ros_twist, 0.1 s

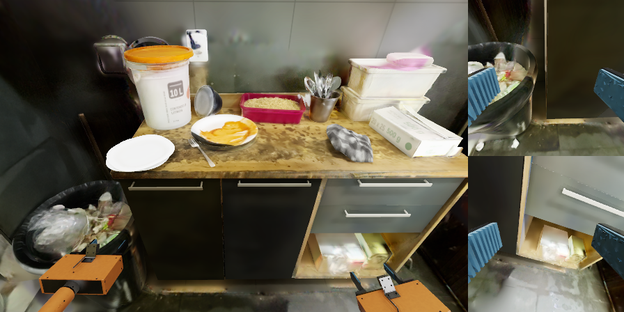R 378 -397 -187, 92 0 -38, 12 -95 29, 88. L 460 384 -174, 93 -2 -36, -2 -100 0, 88. Base. Camera 56 -1 456, 81 0 -58, 0 -100 0

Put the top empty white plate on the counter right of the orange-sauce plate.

right_twist: {linear: {x: 0.000, y: 0.000, z: 0.000}, angular: {x: 0.00, y: 0.00, z: 0.00}}
right_gripper: {position: 0.088}
left_twist: {linear: {x: 0.000, y: 0.000, z: 0.000}, angular: {x: 0.00, y: 0.00, z: 0.00}}
left_gripper: {position: 0.088}
cmd_vel: {linear: {x: -0.014, y: -0.045}, angular: {z: 0.00}}
